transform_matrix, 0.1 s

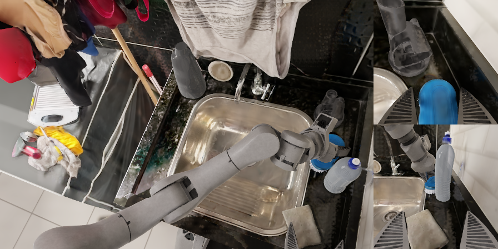R 288 -271 286, 91 -3 -41, -2 -100 2, 118. L 593 -277 225, 47 -37 -80, -36 -91 21, 89. Camera 167 -145 1197, 33 33 -88, 34 -92 -21
right matrix: 0.408 -0.024 0.913 0.288 0.009 -0.999 -0.031 -0.271 0.913 0.021 -0.407 0.286; gripper: 0.118
left matrix: 0.805 -0.357 0.473 0.593 -0.186 -0.910 -0.369 -0.277 0.563 0.209 -0.800 0.225; gripper: 0.089

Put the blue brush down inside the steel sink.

left matrix: 0.805 -0.358 0.473 0.593 -0.186 -0.910 -0.371 -0.278 0.563 0.211 -0.799 0.225; gripper: 0.079
